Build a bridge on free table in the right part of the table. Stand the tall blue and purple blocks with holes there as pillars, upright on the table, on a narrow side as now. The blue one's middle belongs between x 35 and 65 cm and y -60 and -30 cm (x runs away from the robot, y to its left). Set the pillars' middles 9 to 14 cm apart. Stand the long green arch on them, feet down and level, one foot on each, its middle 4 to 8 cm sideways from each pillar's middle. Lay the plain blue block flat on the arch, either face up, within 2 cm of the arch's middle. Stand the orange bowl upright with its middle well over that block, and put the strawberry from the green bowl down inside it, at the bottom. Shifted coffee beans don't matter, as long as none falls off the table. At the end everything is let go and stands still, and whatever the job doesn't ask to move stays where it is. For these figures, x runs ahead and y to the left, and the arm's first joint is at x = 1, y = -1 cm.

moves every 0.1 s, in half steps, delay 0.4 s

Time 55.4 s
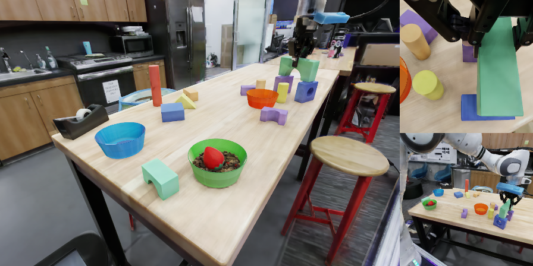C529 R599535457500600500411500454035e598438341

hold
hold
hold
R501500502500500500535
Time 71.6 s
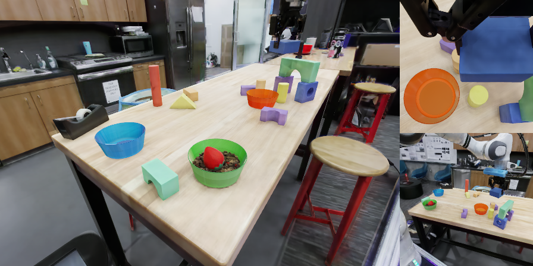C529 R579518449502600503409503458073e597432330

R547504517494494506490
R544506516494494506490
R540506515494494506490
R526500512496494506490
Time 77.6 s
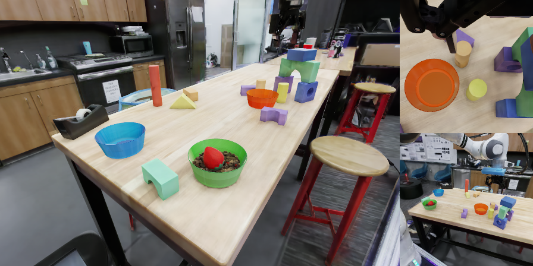C529 R577518444507600503413508451089e597430326

R447536447504496494500
R459528457502498495500
R458530455504498494500
R457534458504498494500
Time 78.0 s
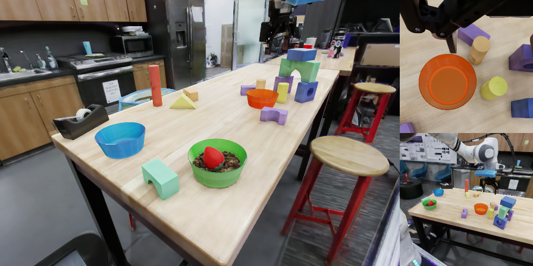C529 R569523439511599506415512449089e596429323

R451542452506496494500
R462532460504496494500
R462538460504496494500
R466538465502498495500
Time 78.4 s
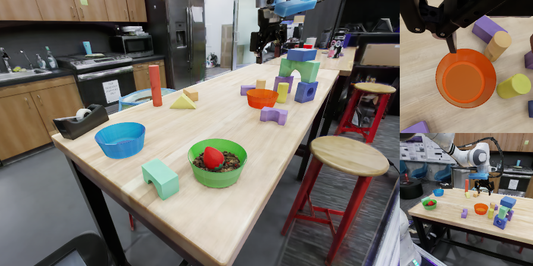C529 R560529433514599508416516448089e594429322

R467540467502498495500
R469540473
R479530482
R488530490
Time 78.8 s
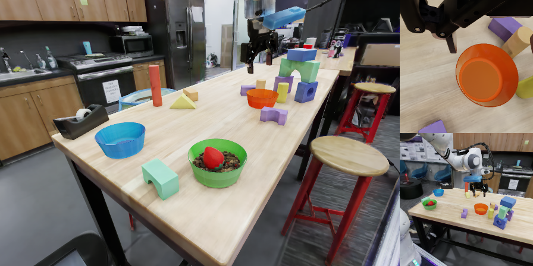C529 R553536428517598511418520446089e593429321

R494528494501500497500
R494528496
R494526496
R492524496
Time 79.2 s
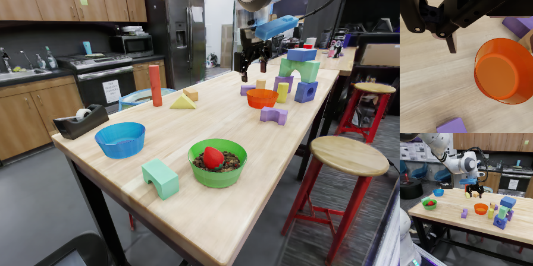C529 R547541423518598512419522446089e591429321

R494520496
R495520498
R495520498
R497516499
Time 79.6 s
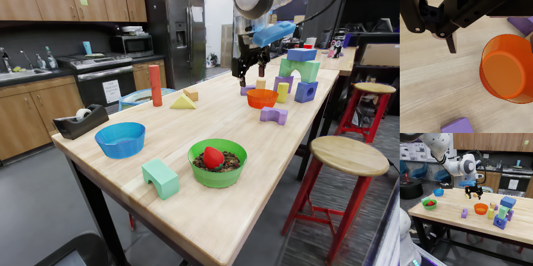C529 R546545422519597513419523446089e590430322

R500510500
R502506499
hold
hold
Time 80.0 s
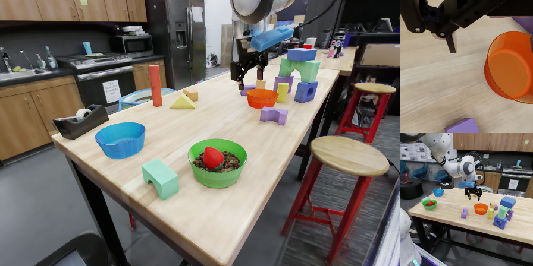C529 R545547422519597513419523446089e589430322

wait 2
R504516505499500498471
R508530510500500500471
R512552515500500500460
R517568517500500500465
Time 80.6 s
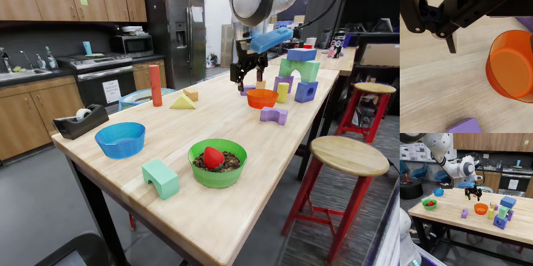C529 R545548421519597513419523446089e589430323

R519566517500500500474
R518558515500502500484
R513534512500502500460
R510514511500502500461
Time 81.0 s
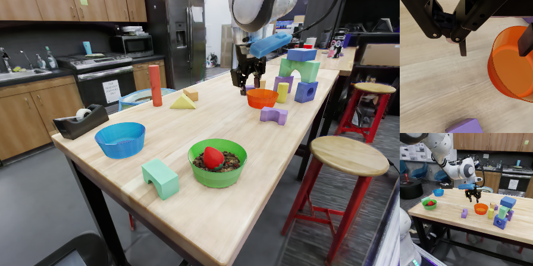C529 R545552422519597513419523446061e588431325

R508500510500500500464
R505494509502500499474
R505494509502500499483
R505494509501500502493
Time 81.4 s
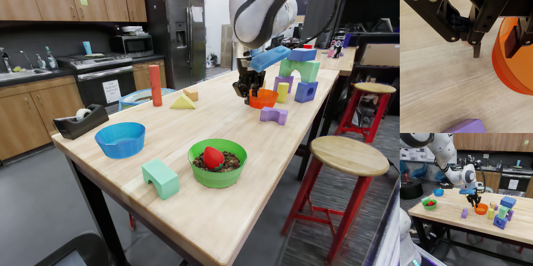C529 R547561423519597512419523446031e586434329

R505494509
R505496507
R501496504
hold
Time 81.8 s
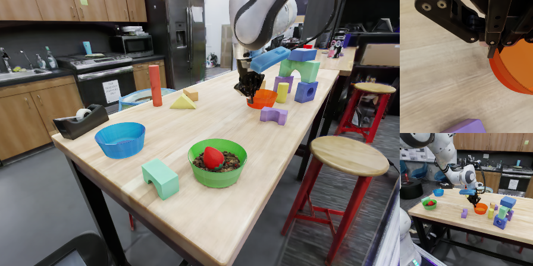C529 R547561423520597513419523446003e586434329

R497498499
hold
R497500497
R500480494
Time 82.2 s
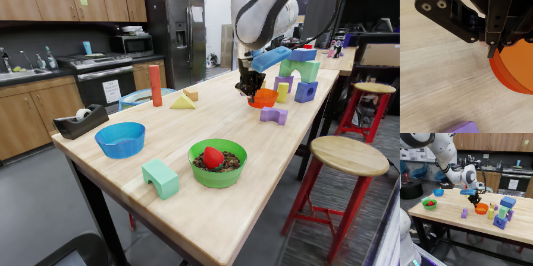C529 R548561424519597513419523447003e586434329

R501458491
R504420494
R511386494
R520362497497498499498
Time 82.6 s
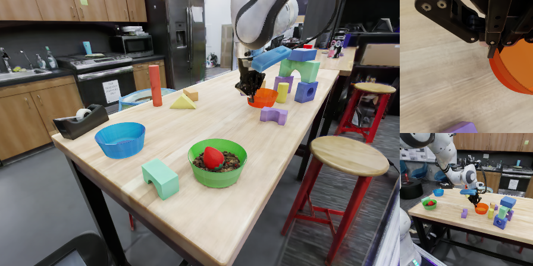C529 R548561425519597513419523446003e586434329

R529352498497496499498
R541354502497494499498
R550360508496494499498
R561370516496494499498
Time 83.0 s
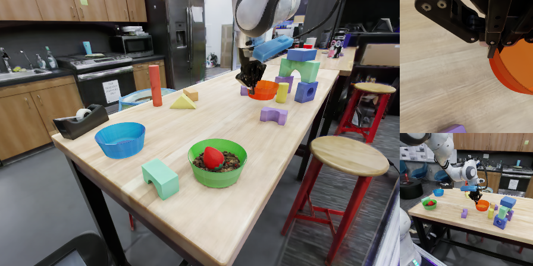C529 R548551426519597514420524445003e589432325

R568376522496492499498
R577386530494492500498
R581394535494492500498
R590408542494492502498
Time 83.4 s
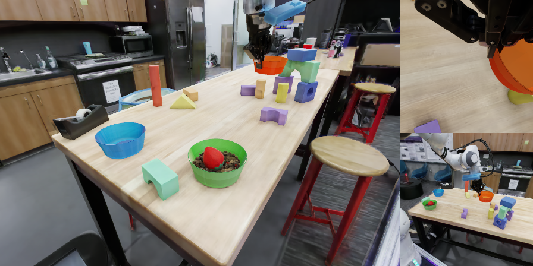C529 R554528429519597516422525442003e594428317

R595418546496492501498
R594444547496494499498
R588464543494496500498
R573482537494496500498
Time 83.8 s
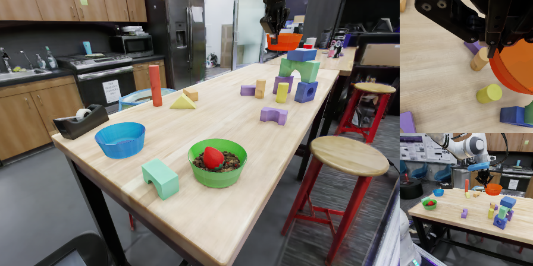C529 R566510434518597517425525439003e599426314

R557510535494498500498
R544530533
R532540531
R518534526
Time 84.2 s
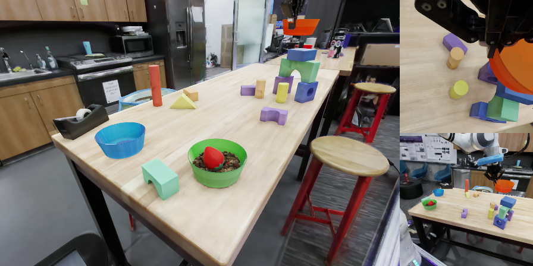C529 R581500442518597518428525436003e601426314

R507532521
R500530517
R498530513
R498532511
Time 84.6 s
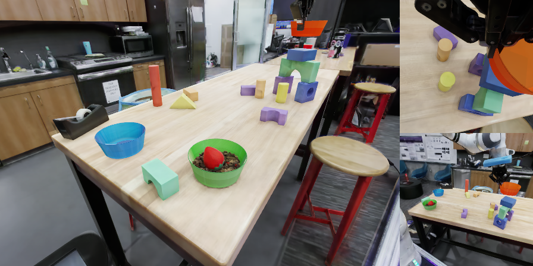C529 R589503445518597516428524435003e601427317

R499532509
R500532506
R499530504
R499530503
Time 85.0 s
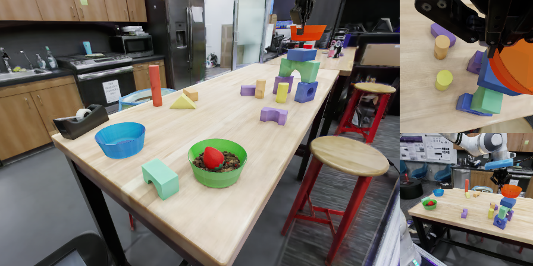C529 R590506446519597516429524434003e601427319

R499524503
R499518503
R499514503
R499512503
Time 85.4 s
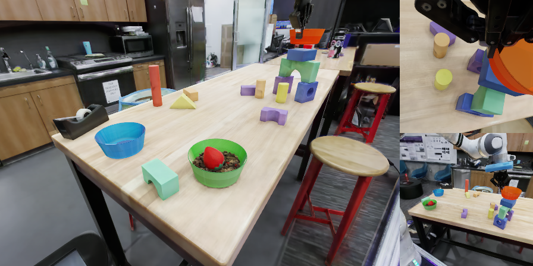C529 R590509447519597516429524434003e600428320

R499510503
R499508503
hold
hold
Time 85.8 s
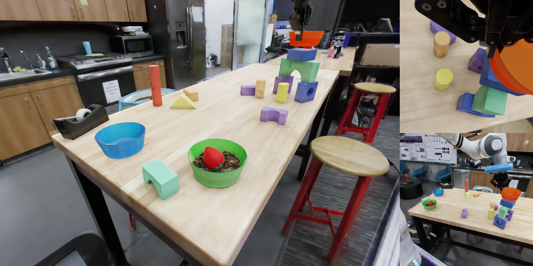C529 R590511447518597516429524434003e600428320

hold
hold
hold
R500498500500500500532
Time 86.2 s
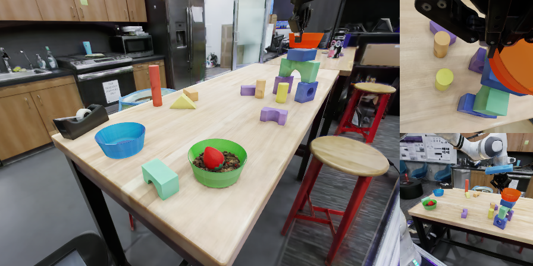C529 R590512447518597515428523435003e600428321

R500498500500500500532
R500498500500500500528
R500498500500500500519
R500498500500500500510
hold
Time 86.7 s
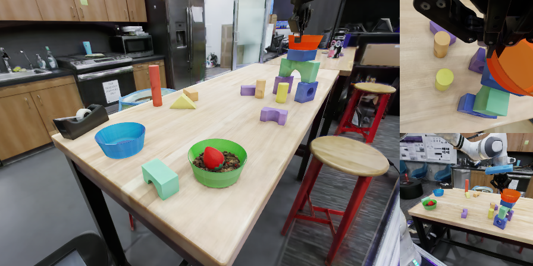C529 R590512447518597515428523435010e600428321

hold
hold
hold
hold
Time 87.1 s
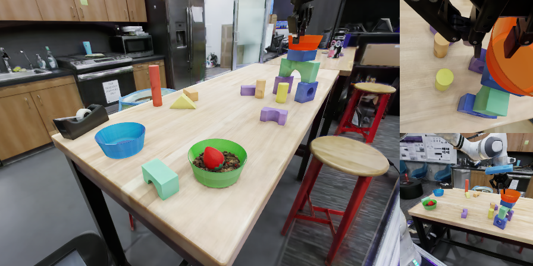C529 R590512447518597515428523435034e600428321

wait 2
R496478495
R493456492
R479436471500500500515
R465422449498498501515
R448436425496498501537
R440454411496498501528
R438474403496498499525
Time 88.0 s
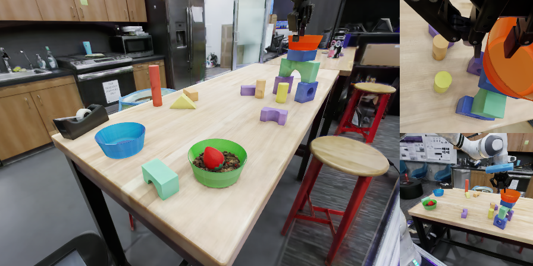C529 R590509448517597517428524435036e600428320

R459492421496498499518
R463504420496498499524
R463510416496496499515
R455514406496496499514
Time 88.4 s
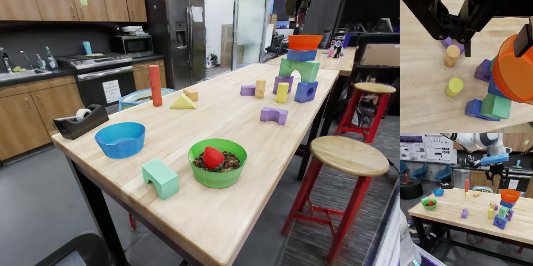C529 R583499441516597517429523434061e601426314

R464512419496496499505
R463514416496496499500
R462516412496494499500
R455520404494494500500
